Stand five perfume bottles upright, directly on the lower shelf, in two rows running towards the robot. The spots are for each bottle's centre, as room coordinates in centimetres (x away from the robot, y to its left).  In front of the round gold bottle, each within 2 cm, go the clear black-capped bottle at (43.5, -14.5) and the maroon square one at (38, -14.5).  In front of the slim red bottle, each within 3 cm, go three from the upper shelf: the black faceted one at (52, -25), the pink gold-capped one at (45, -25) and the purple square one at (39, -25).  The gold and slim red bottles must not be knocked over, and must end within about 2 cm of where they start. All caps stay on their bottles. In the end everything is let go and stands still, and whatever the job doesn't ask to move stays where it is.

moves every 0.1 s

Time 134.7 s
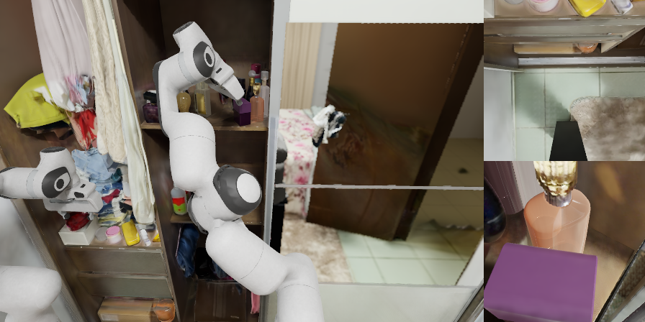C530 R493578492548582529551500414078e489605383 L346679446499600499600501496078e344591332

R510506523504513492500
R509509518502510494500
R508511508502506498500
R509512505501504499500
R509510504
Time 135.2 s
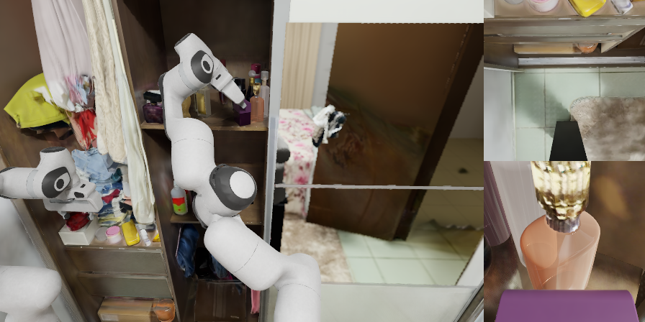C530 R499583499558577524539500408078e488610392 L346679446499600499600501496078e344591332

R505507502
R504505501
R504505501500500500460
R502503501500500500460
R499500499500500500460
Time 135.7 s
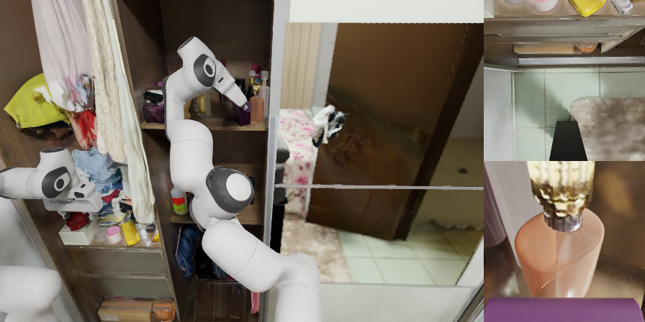C530 R500585500559577525539500408064e486611390 L346679446499600499600501496078e344591332

R500500499500501500460
R500500499500501500460
R500497500
R500493500
R500487501
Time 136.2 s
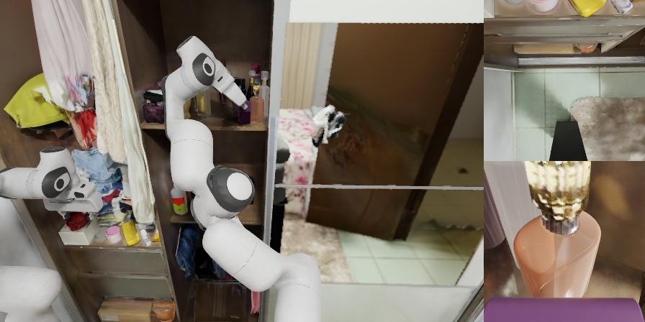C530 R500583499559577524538499408064e487610391 L346679446499600499600501496078e344591332

R500483501
R500488500
R500495501
hold
hold
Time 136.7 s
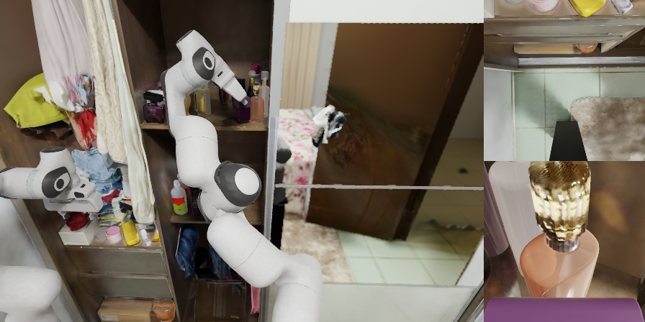C530 R500580500559577524538499408064e490609393 L346679446499600499600501496078e344591332

hold
hold
R497493483501495500490
R494488467500490500490
R493492448500487501490
R497499446500487501490
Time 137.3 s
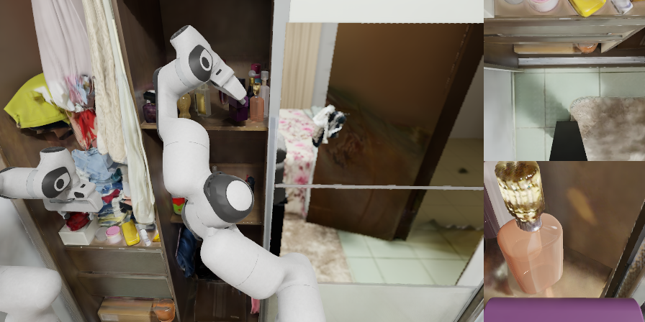C530 R497576485554578532551500414064e484607376 L346679446499600499600501496078e344591332

R504513454501488499490
R505523458501490499490
R505542471500491499490
R506552480500491500490
R507562491501491500490
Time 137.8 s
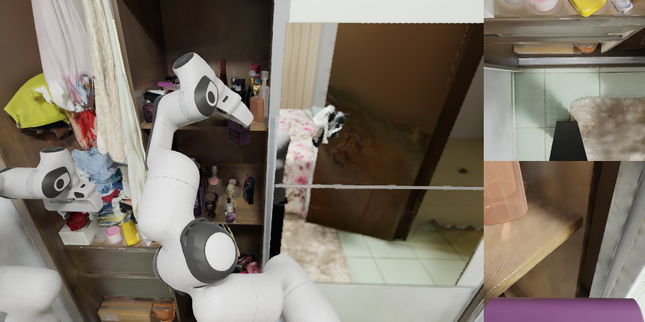C530 R498593469548578541566499425064e475615345 L346679446499600499600501496078e344591332

R506563493502492500490
R504565497501493500490
R505564501501495500490
R505562512501499500490
R505560518501503500490
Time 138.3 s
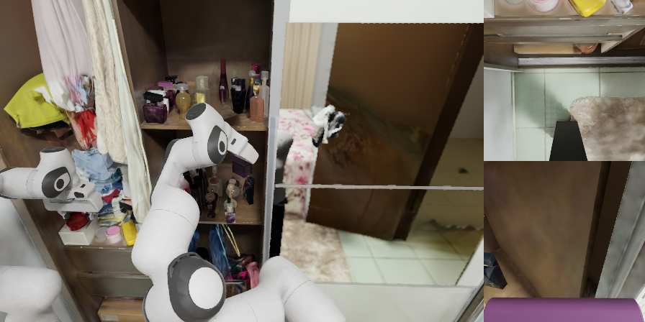C530 R500627470545578545571500430064e470627334 L346679446499600499600501496078e344591332

R503558526501506500490
R504556530501508499490
R505555533501509499490
R504554533500509500490
R504553534500508500490
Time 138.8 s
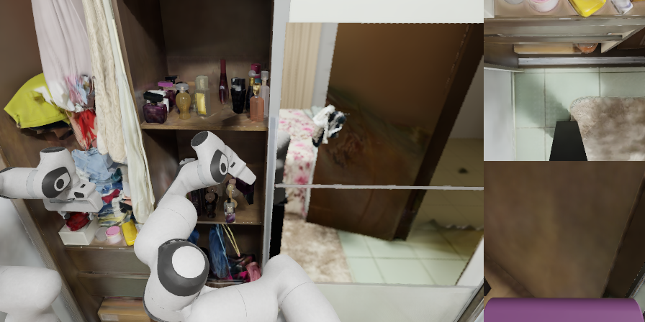C530 R503656485551577537560499420064e464634347 L346679446499600499600501496078e344591332

R504552534501508500490
R506553535501508500490
R506553535500508500490
R507552536500508500490
R507552536501508500490
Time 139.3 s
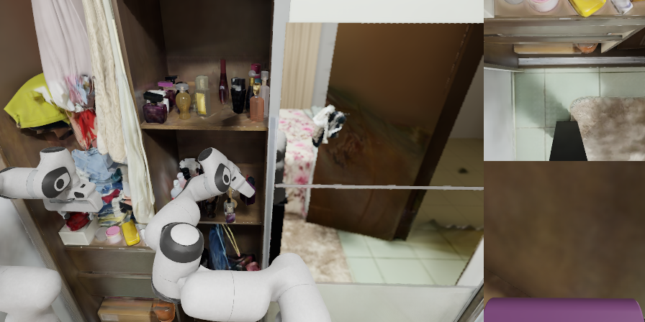C530 R507685502556578530547500412064e460642368 L346679446499600499600501496078e344591332

R507553535501508500490
R506553535500507500490
R505553535500507500490
R506554534500507500490
R504555531500507499490
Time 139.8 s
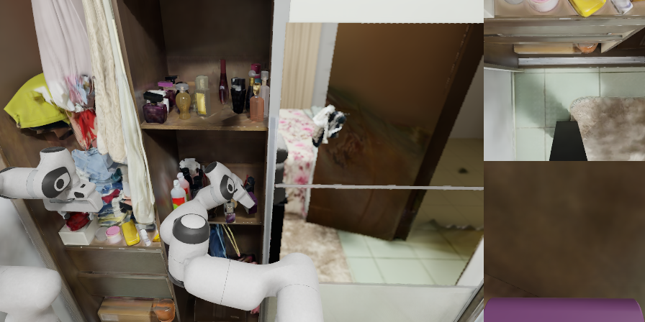C530 R511713519559577522535500406064e463656389 L346679446499600499600501496078e344591332

R502554528500506500490
R500545519500504500490
R500537512
R499521504e506499510
R499513502e504491507
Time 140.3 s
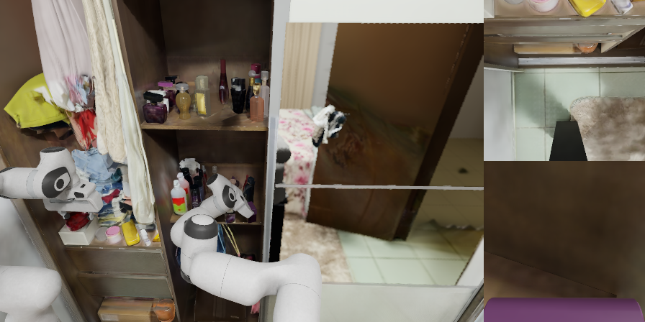C530 R511733526561577520531499405064e467666400 L346679446499600499600501496078e344591332

R501503500
hold
hold
hold
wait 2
R501500500500501500515
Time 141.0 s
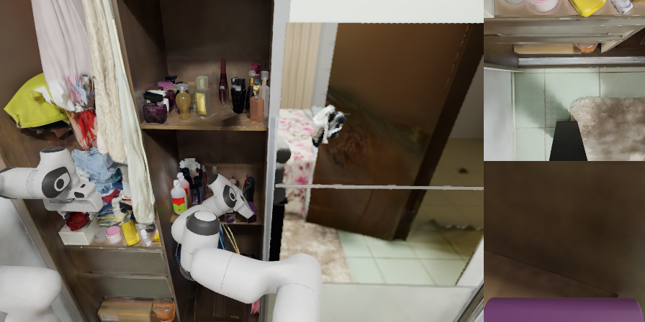C530 R511733527560577519531500405064e468664401 L346679446499600499600501496078e344591332

R501500500500501500515
R500500500500500500514
hold
hold
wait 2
R493491497
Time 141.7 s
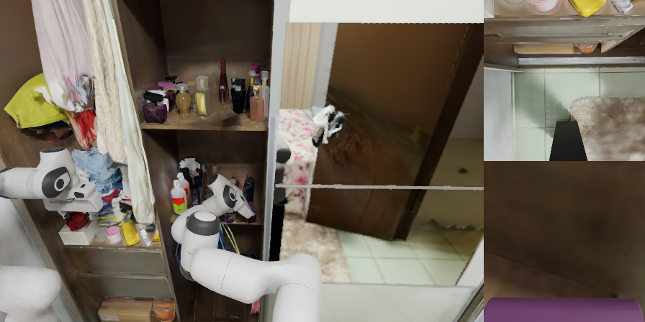C530 R511733527561577519531500405078e467663400 L346679446499600499600501496078e344591332

R487481493
R482471487500498500500
R483467483500497500500
R485458477500495499500e489471469
R485449473500493499500e490467463
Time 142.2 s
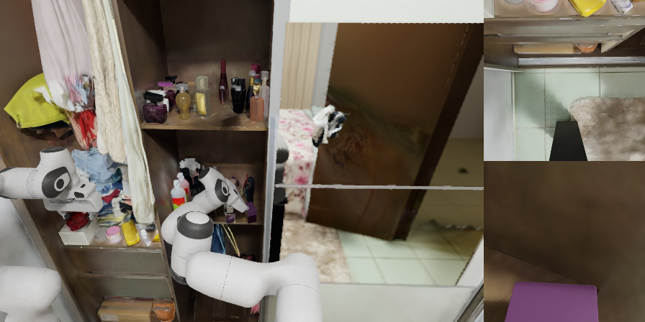C530 R502716520560576524537500407078e463655390 L346679446499600499600501496078e344591332

R488441469500491499500
R493441467501489498500
R498443467501489498500
R499443466501489498500
R500442467501489498500
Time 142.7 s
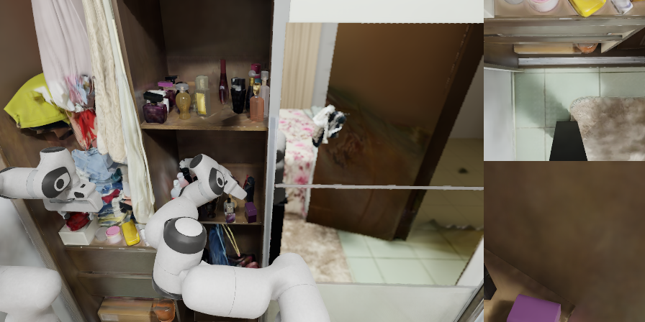C530 R498685504557574536554500416078e461639366 L346679446499600499600501496078e344591332

R500442467502488498500
R501443466502488498500
R501443466502488498500e511485453
R501443467501488498500e513488456
R501443468501489498500
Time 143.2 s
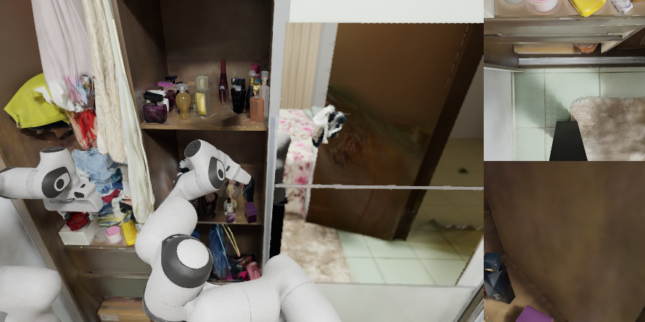C530 R497653488550570551572500430078e466629343 L346679446499600499600501496078e344591332

R502442469501490498500
R502442469501489499500
R501442472501491499500
R501441475500492500500
R501438486499496500500
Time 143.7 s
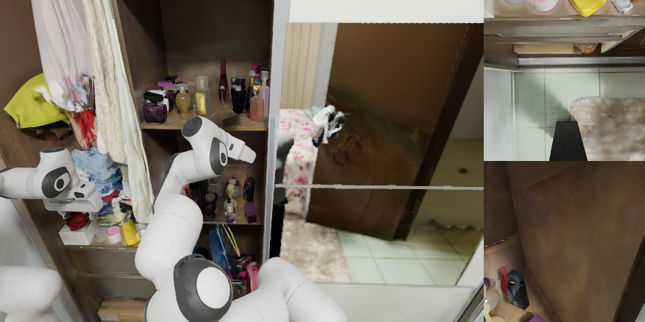C530 R496622474542567561582501443078e474623330 L346679446499600499600501496078e344591332

R501436493498500501500
R502436507496504501500
R502436515496506501500
R503440526496508502500e503473555
R503444529496509502500
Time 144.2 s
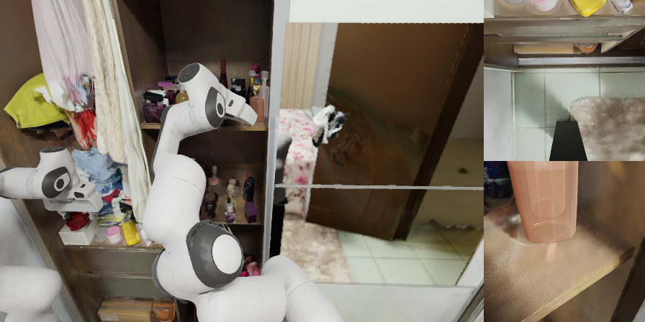C530 R498589479544571555577501437078e479612345 L346679446499600499600501496078e344591332

R502452530496508502472
R502454530496507502472
R505459526496505503487
R507461525497505503508
R509470521497503502500
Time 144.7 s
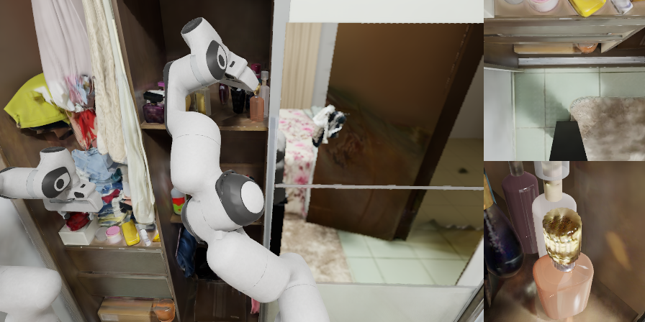C530 R501567493546576546571500429050e490601372 L346679446499600499600501496078e344591332

R508476517497501502500
R504488508
R501496502
R498502499
hold
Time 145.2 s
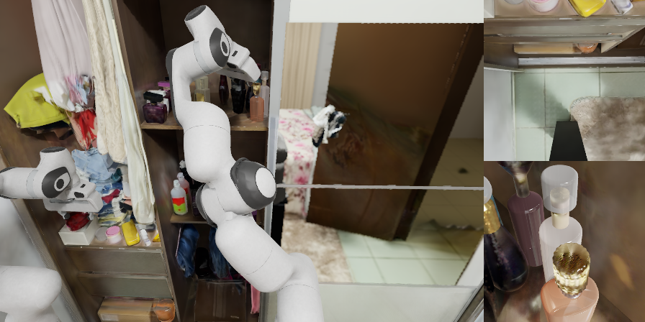C530 R502563495545577545571500429050e496600383 L346679446499600499600501496078e344591332

R502500501
hold
hold
hold
R506500512503506497500
R511501524505512495500
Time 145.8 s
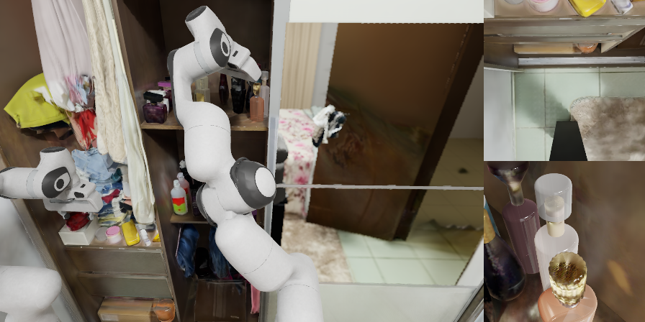C530 R504563498549575544566501425050e496600384 L346679446499600499600501496078e344591332

R518507526504510494500
R521510518502505496500
R512504503
R511507502
R510511506
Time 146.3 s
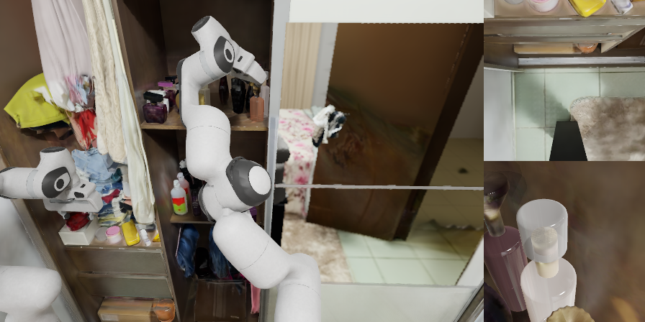C530 R512567505555572542561500421050e495603389 L346679446499600499600501496078e344591332

R513513507
R508508504
R503505501
R502503500500500500460
R502502500500500500460
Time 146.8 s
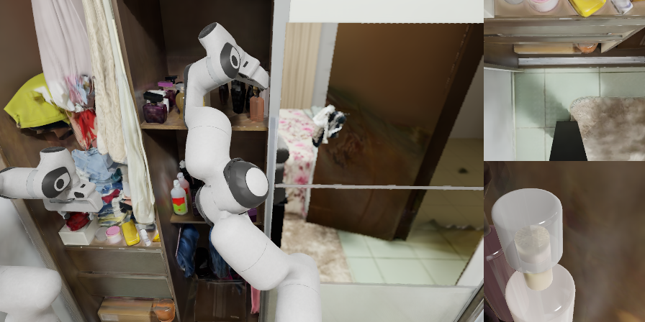C530 R516571508555572542561500421031e493603387 L346679446499600499600501496078e344591332

R500499499500500500466
R499499499500500500474
R499499499500500500474
R499499499500500500474
R500496499
R500492499
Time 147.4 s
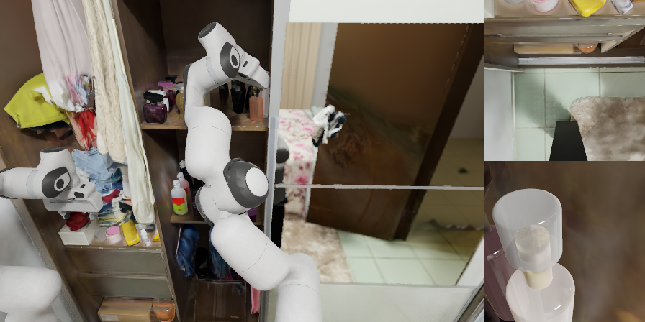C530 R515570507555572542561500421027e494603388 L346679446499600499600501496078e344591332

R500487500
R500484501
R501489501
R501496501
hold
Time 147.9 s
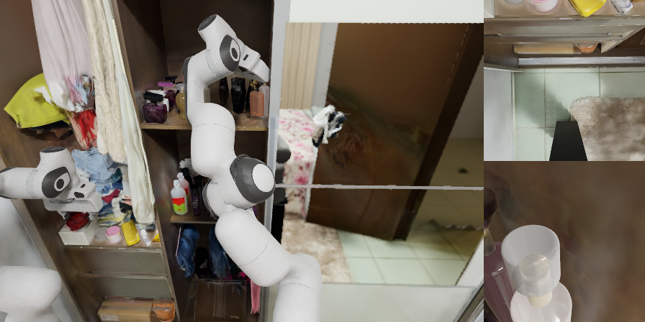C530 R516566507555572542561500421027e497603392 L346679446499600499600501496078e344591332

hold
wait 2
R487495496
R473490493
R466489477
R472491465500499500490
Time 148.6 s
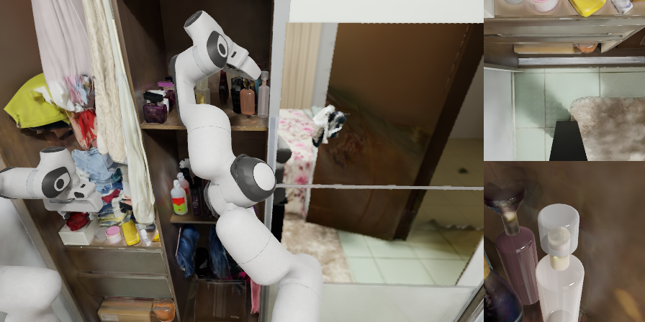C530 R505562502555571543561500421027e497603390 L346679446499600499600501496078e344591332

R483497454500497500490
R488501450500496500490
R496511453500495500490
R497518455500494499490
R498535465500493499490
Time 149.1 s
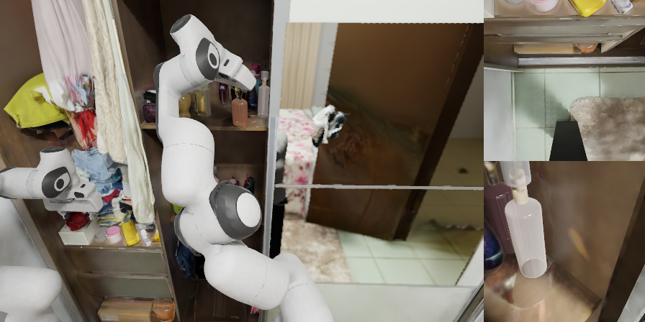C530 R499566478551572547568500427027e486603360 L346679446499600499600501496078e344591332

R497547476501493500490
R498560489501492500490
R499564494501491499490
R497566496501490500490e488527461
R497565498501490500490e491524467
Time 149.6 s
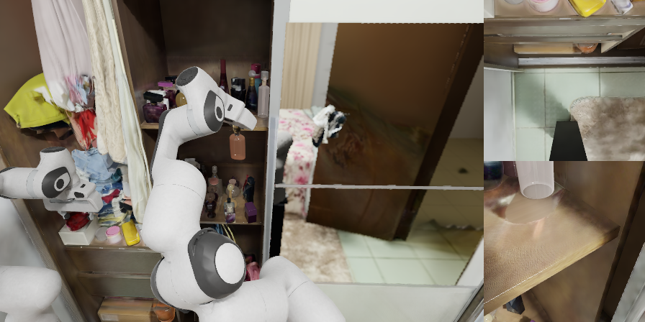C530 R497597472543572555579499439027e479614336 L346679446499600499600501496078e344591332

R497564503501490500490
R497564507501490500490
R497562514501492501490
R498559521501494500490
R497555533501497500490
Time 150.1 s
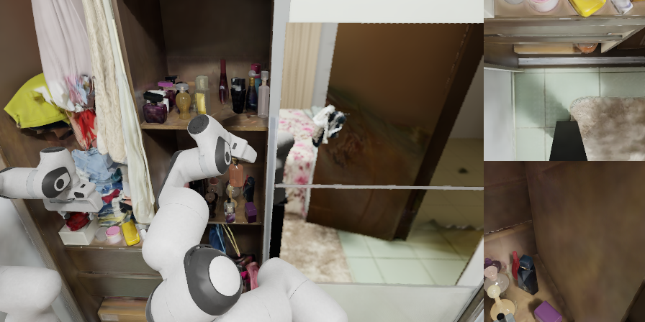C530 R495631479535572560587499450027e477618331 L346679446499600499600501496078e344591332

R498552539
R499549544500499500490
R498548545
R498546547501497501490e489499550
R499545549501497501490
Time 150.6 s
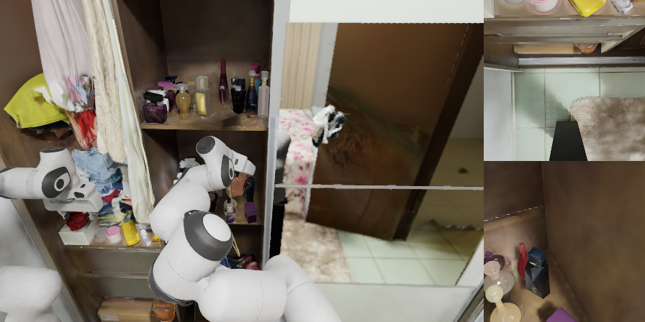C530 R495657500533572562588500453027e473616352 L346679446499600499600501496078e344591332

R498545551501497500490
R497543552500497500490
R497535557
R498530561500500501490
R501527562500503501490
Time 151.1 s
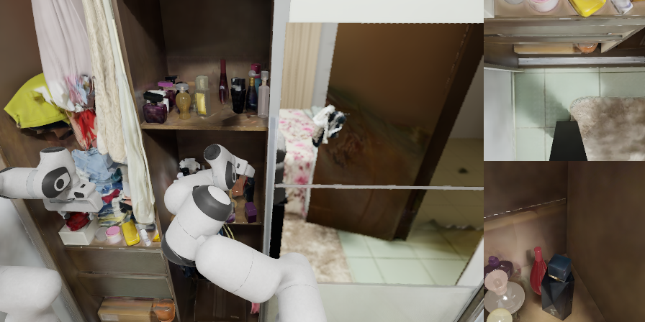C530 R495676527532572562589500455027e472623381 L346679446499600499600501496078e344591332

R503530559500505500490
R509540544500505500490
R514548533500504501490
R518550517500503501490
R516545511501502500490e501528520
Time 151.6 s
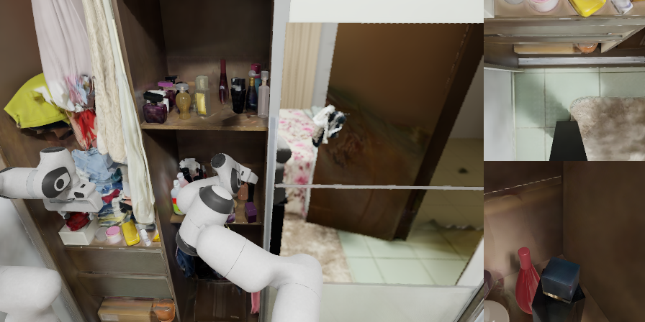C530 R502699544536572560586499449027e474639402 L346679446499600499600501496078e344591332

R514539505501502500490e500524513
R513537504
R513533503500501501490
R512529503
R507520502
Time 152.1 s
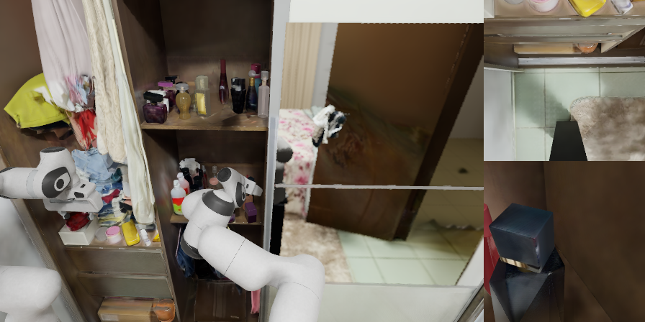C530 R508717544537572559585499447027e474647407 L346679446499600499600501496078e344591332

R503514502
R501505502
R501501502
R502500502
R502500502
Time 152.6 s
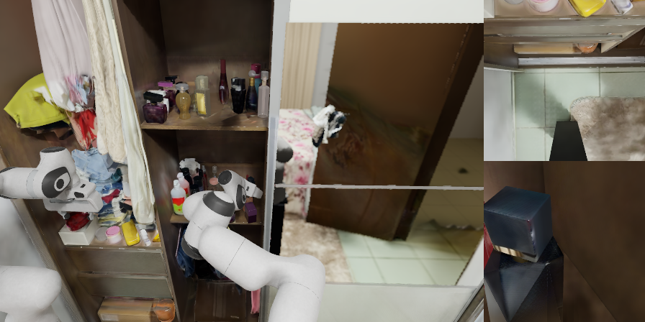C530 R508719545537571559585500447027e475649408 L346679446499600499600501496078e344591332

hold
hold
hold
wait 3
R500500500500501500517
R500500500500501500517
